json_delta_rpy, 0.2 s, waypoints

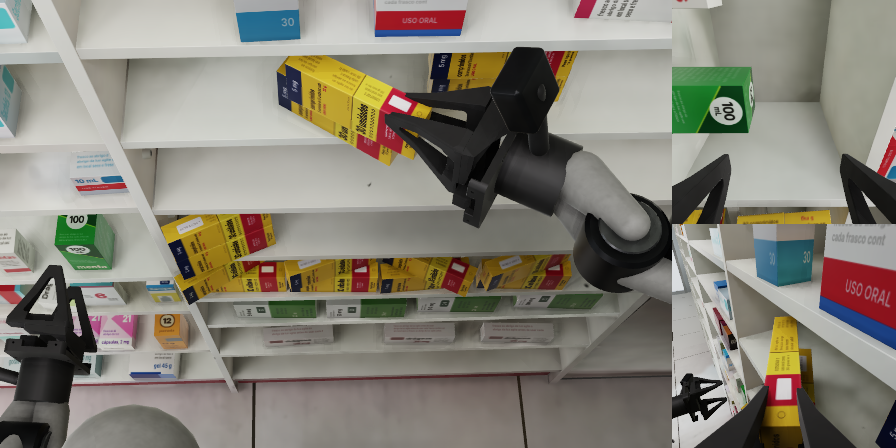R 354 6 246, 52 85 -9, 85 -52 -1, 16. L 341 369 -89, 100 -9 1, -1 1 100, 70. Camera 16 70 810, 40 -1 -92, -3 -100 0

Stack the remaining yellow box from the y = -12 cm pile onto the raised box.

{"right": {"position": {"x": 20.3, "y": 10.3, "z": -3.2}, "rotation": {"roll": 0.2, "pitch": -0.1, "yaw": -6.2}, "grip": 0.11}, "left": {"rotation": {"roll": 0.0, "pitch": -0.1, "yaw": 0.0}}}
